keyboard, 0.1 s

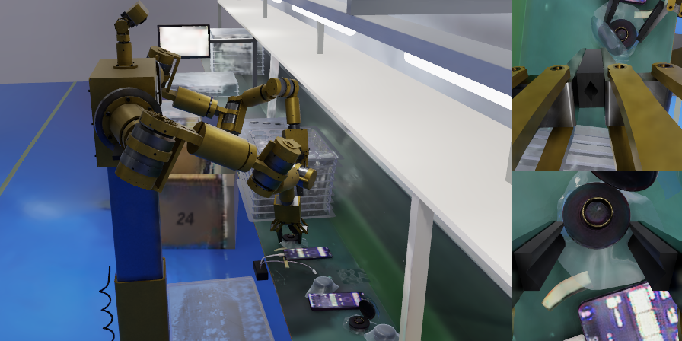R 120 941 1875, 9 87 49, 99 -1 -17, 54. L 154 803 1970, 7 93 -37, -96 -4 -29, 0. Camera 958, 0 34 94, 100 0 0

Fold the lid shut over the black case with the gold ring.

R> x17 L> d4 f22 s3 i1 e1 l1
